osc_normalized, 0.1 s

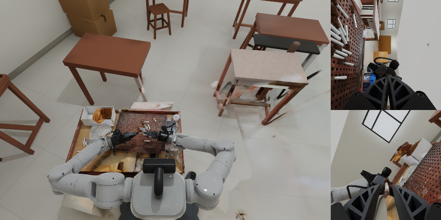R 397 103 175, 19 98 8, 57 -4 -82, 21. L 397 173 173, 38 -93 1, 2 2 100, 3. Camera -129 -11 1255, 56 -1 -83, 1 -100 2

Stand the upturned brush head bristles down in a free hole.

[-0.001, -0.003, 0.000, 0.000, 0.000, 0.000, 1.00, 0.000, 0.000, 0.000, 0.000, 0.000, 0.000, 1.00]
